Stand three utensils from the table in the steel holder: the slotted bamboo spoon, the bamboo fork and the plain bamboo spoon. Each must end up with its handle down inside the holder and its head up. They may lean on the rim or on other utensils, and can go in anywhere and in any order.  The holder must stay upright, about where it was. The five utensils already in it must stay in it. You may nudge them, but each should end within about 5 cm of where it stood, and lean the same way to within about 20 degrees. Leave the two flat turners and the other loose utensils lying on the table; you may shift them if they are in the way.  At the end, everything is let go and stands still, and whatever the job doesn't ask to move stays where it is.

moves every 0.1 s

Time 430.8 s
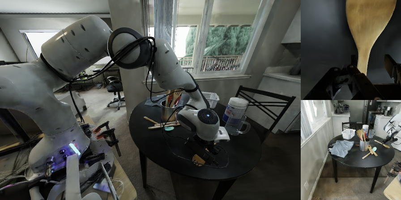C528 R584640350531591526439498579049e484501342

R511517499
R512515499
R513515499499499497500
R512515499499499497500
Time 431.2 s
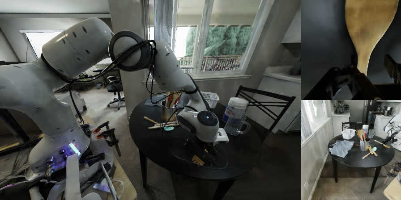C528 R584642350531591527439498579049e485503342

R512515499499500497500
R512516499
R512515499499500497492
R512514498499500497491
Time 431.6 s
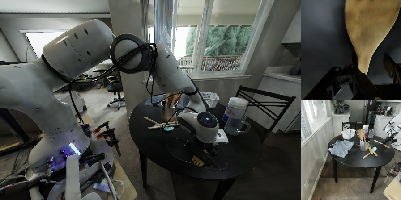C528 R584643350531591527439497579046e485504342

R512513498499500497484
R512513498499500497490
R512513499499500497463
R512512499499500497470
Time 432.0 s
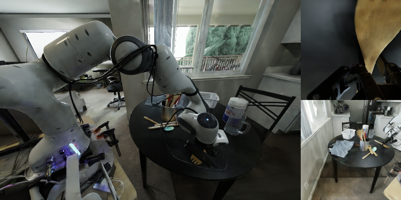C528 R584644350531591527439498579026e485505342

R511513499499500497473
R510513499499500497475
R510501499499500497475
R510490499499500497475
R510470499
R509450498
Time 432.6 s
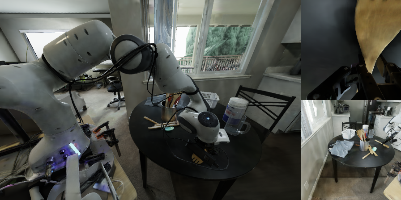C528 R585643350532591527439498579026e485504342

R506441498
R500440498
R494453499
R491466500
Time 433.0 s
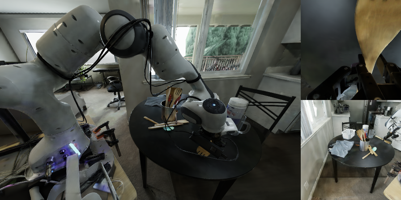C528 R589626349535590527438500579026e482493342

R491482500
R492493500
R495500500
R497502500
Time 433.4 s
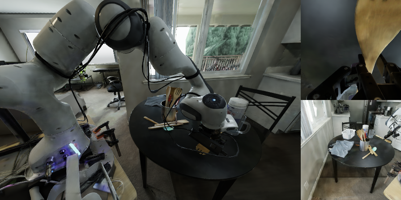C528 R587621349534590527438500579026e480488343

hold
hold
hold
hold
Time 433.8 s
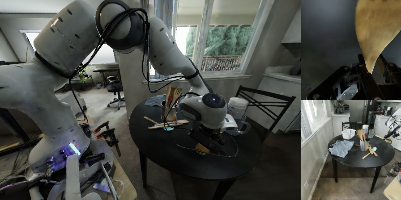C528 R586621349533591526439500579026e480488344

hold
hold
hold
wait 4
R499489503502502501490
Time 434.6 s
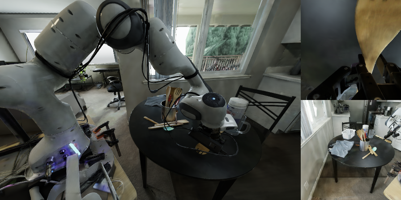C528 R586621349533591526439500579026e479488345

R497478506504505502490
R489461516509514506490
R481448525513522510490
R470442535517529515490
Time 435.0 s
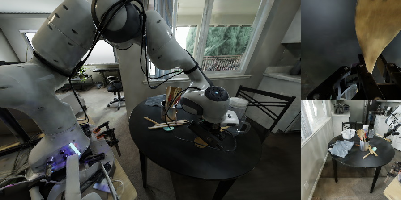C528 R586613354532590530452488587026e476483346

R463442541520533517490
R459446544521536519490
R458451544522538520490
R459454544522539521490
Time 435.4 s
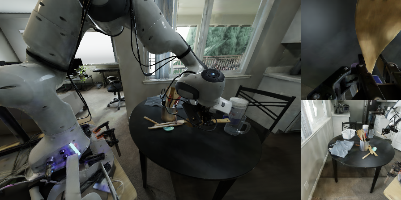C528 R578598367527588538489464593026e468471349

R461456545522539521490
R464456547522540521490
R466455549521540521490
R467455552521540522490
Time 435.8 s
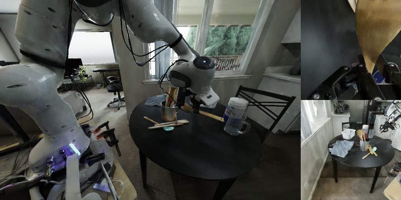C528 R571587380525586545528449582026e460463351

R468455554521539523490
R469455556521539523490
R471455557521539524490
R473455559520539525490
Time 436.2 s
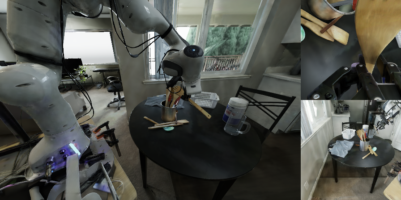C528 R563575397524582552567447553026e452457352

R474455560520538525490
R476456562520538526490
R477458563520538526490
R480462562519537525490
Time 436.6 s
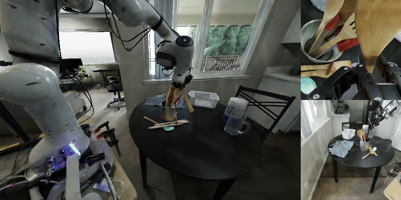C528 R556561418522578559594466509026e444453354

R483465560518535524490
R488471556516532521490
R492475553514529519490
R495487551513527517490
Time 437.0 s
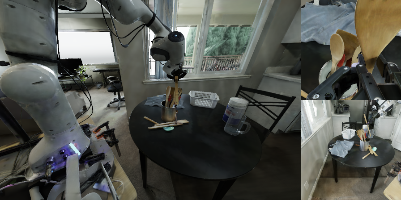C528 R550553435522574563597490478026e440452356

R496497550513526517490
R497520536510521512490
R498540522507515508490
R499555505503510504490
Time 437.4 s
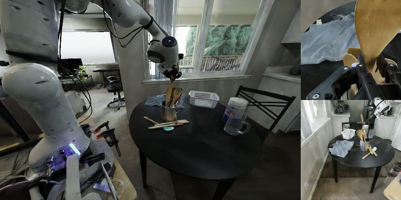C528 R545557445523571566592506461026e440454360

R499561494501506501490
R498561488500504498490
R496559484500503497490
R495553484500502497490
